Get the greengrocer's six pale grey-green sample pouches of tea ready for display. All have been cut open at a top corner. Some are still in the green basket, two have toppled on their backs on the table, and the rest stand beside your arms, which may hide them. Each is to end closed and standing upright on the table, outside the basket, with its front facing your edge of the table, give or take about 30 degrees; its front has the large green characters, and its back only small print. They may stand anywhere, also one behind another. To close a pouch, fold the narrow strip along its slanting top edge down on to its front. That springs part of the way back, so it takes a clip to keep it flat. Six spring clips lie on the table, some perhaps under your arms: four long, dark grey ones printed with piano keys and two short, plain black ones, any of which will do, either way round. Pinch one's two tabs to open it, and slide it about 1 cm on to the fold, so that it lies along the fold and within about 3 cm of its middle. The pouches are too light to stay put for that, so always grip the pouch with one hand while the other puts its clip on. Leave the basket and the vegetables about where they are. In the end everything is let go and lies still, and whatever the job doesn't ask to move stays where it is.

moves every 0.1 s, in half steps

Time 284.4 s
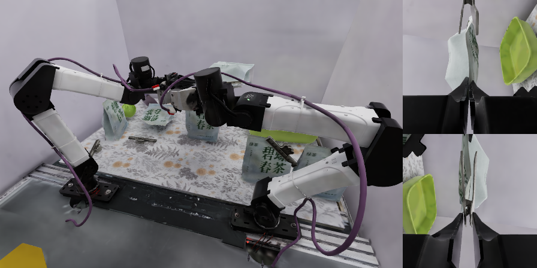C535 R514560396492511599495401510012 L499564418599494486504599487000

R495530514499494504490
R495522520499494504490
R495516522499494502490
R498508523499496502490
R497510521498498501490
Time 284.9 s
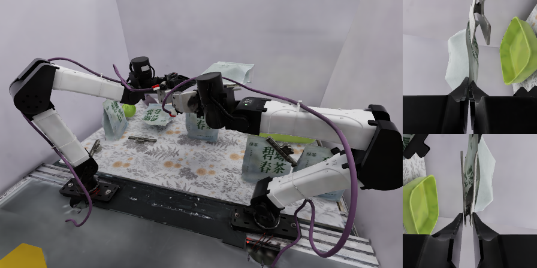C535 R515564398492511599496401511012 L499564418599494486504599487000

R500514508498500499490
R503516495497502497490
R502510485
R503506479497500497490
R499494482498496499490
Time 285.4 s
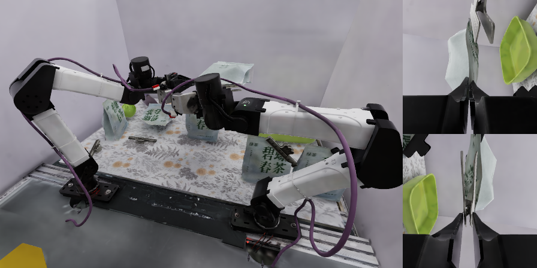C535 R514564398493511599495401511012 L499564418599494486504599487000

R501482487
R504476499
R503472505500500506490
R502482506
R500494506
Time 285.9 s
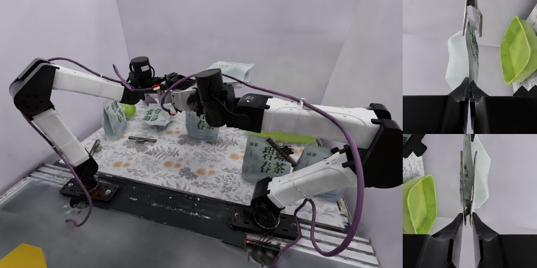C535 R514561396492511599495401510012 L499564418599494486504599487000

R499498504
R499496504
R499496504
R499496504
R499498504
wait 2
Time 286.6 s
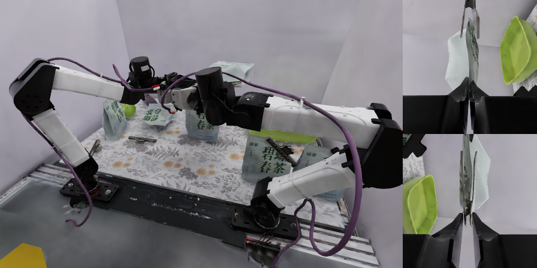C535 R514561397491511599496401511012 L499564418599494486504599487000

hold
hold
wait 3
R502498501 L501500496
L504498493500502500500
R505500503 L505500488
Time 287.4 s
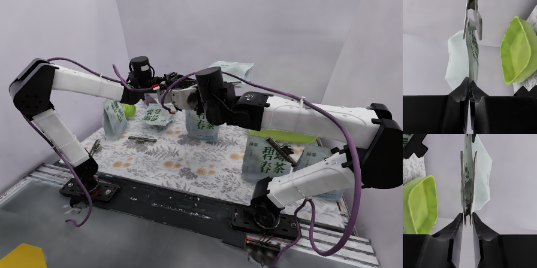C535 R514561397491512599496401512012 L499564418599494486505599488000

R505500503500502500490 L507500488500504500500
R505500505 L508502483
R505500505 L510502483498506501500
R505500503 L509502485
R503500503500502500490 L509500485
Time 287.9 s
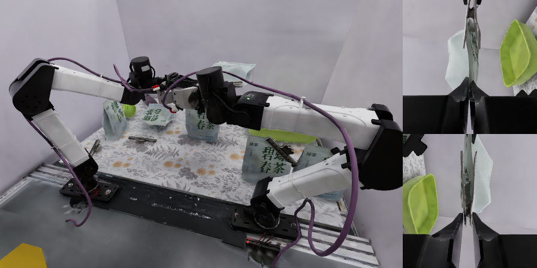C535 R515561398492512599496401512012 L500564416599494484504599488000

L507502488
L506500490
L505502495
L503502497
L503502497
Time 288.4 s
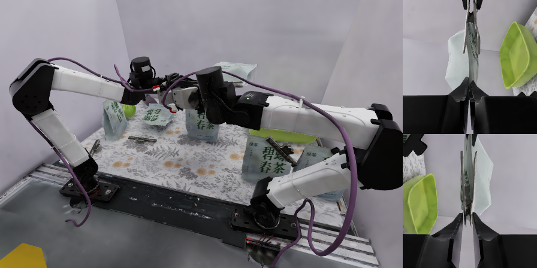C535 R515562398493512599496401512012 L500564415598494483504599488000

L503500497
L503502497
hold
hold
hold
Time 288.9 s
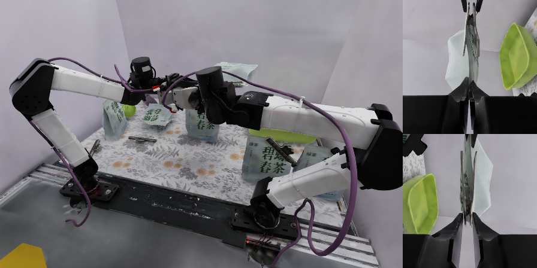C535 R515562398493512599496401512012 L500564414598494482504599487000

hold
hold
R500500500500500500507
hold
R500500500500500500514
R502500499
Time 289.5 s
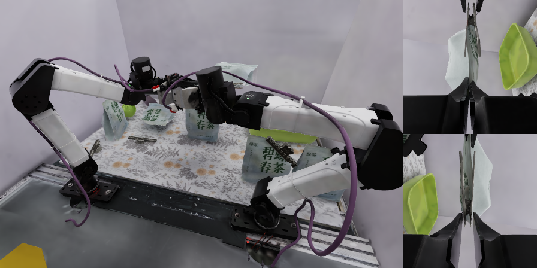C535 R515561398493512599496401512019 L500564414598494482504599487000

R500500500
R499500498500500500491
R499500498500500500492
R500500500500500500494
hold
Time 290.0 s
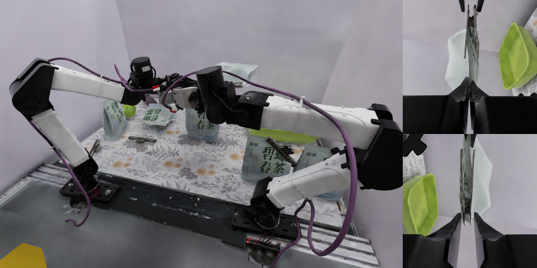C535 R515561398493512599496401512017 L500564414598494482504599487000

hold
R499500498500500500506
R500500500500500500506
R502502499499502498530
R502502499499502498526
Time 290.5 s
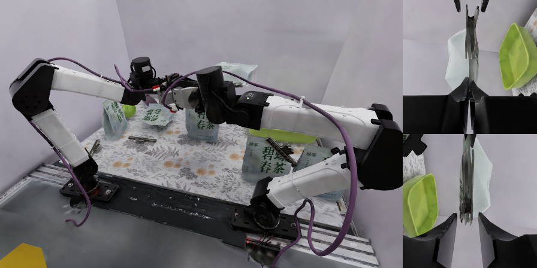C535 R515561398493512599496401512038 L500564414598494482504599487000

R506502492499504498519
R510504485
R516506473497508497500
R521506463497510497500
R525506444497508497500
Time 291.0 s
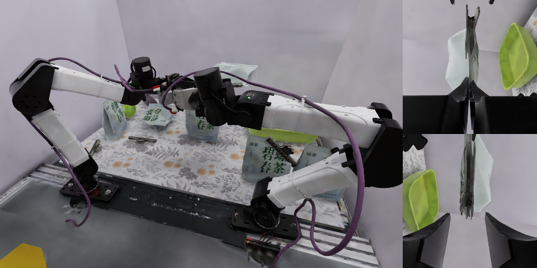C535 R517561395496513599496401513048 L500564414598494482504599487000

R529506430499508496500
R528514433497508497500
R528520441495510497500
R532510458496514501500
R533494469499516504500
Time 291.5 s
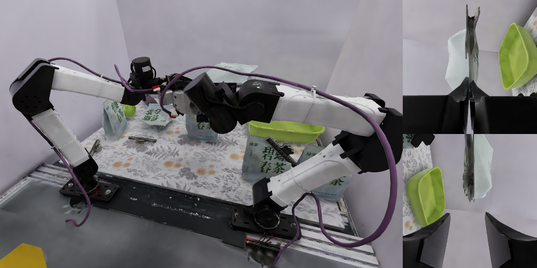C535 R518560384495515599502401515048 L500564414598494482504599487000

R565474504503536520500
R601454531505554536500
R636440547512568544500 L495514483473508509500
R651430547517572547500 L490530463447518518500
R649430531522564544500 L478550440414524533500
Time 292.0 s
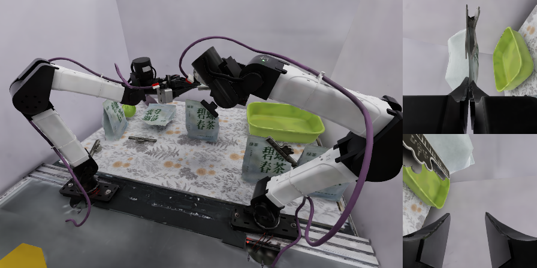C535 R535552390526513596525403507048 L501565414598494481502598480000

R644430520524558537500 L466564416389530544500
R638432505521546525500 L451576422378522548500
R633432494519538516500 L439586433375514551500
R605450489508522500500 L431598458372502554500
R580466489497508488500 L425604476370494557500
